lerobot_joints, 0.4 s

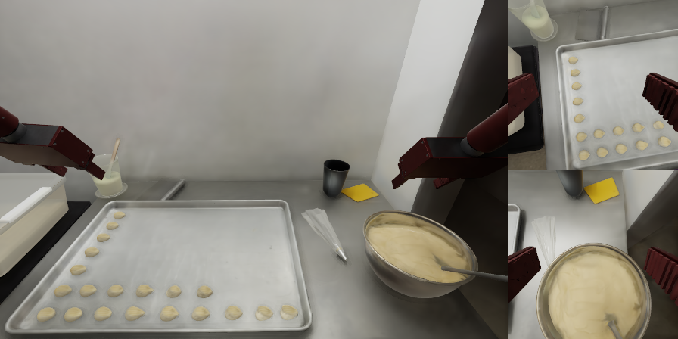R joints 64 52 -36 -89 102 63 45, 655 -386 254, 56 0 -83, 0 -100 0, 92. L joints -54 34 16 -105 -91 73 -42, 665 412 272, 56 -8 -82, -14 -99 0, 92. Base. Head 0 29. Camera 170 1 559, 87 0 -49, 0 -100 0
{"right_j1.pos": 64.3, "right_j2.pos": 51.8, "right_j3.pos": -36.1, "right_j4.pos": -89.4, "right_j5.pos": 101.7, "right_j6.pos": 62.7, "right_j7.pos": 44.8, "right_grip.pos": 100, "left_j1.pos": -54.0, "left_j2.pos": 33.8, "left_j3.pos": 15.7, "left_j4.pos": -105.1, "left_j5.pos": -90.8, "left_j6.pos": 73.2, "left_j7.pos": -41.6, "left_grip.pos": 100, "forward.pos": 0.0, "left.pos": 0.0, "turn_left.pos": 0.0, "pan.pos": 0.0, "tilt.pos": 28.8}

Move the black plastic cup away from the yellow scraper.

{"right_j1.pos": 64.3, "right_j2.pos": 51.8, "right_j3.pos": -36.1, "right_j4.pos": -89.4, "right_j5.pos": 101.7, "right_j6.pos": 62.7, "right_j7.pos": 44.8, "right_grip.pos": 100, "left_j1.pos": -54.0, "left_j2.pos": 33.8, "left_j3.pos": 15.7, "left_j4.pos": -105.1, "left_j5.pos": -90.7, "left_j6.pos": 73.2, "left_j7.pos": -41.6, "left_grip.pos": 100, "forward.pos": 20.1, "left.pos": -2.7, "turn_left.pos": 0.1, "pan.pos": 0.0, "tilt.pos": 28.7}
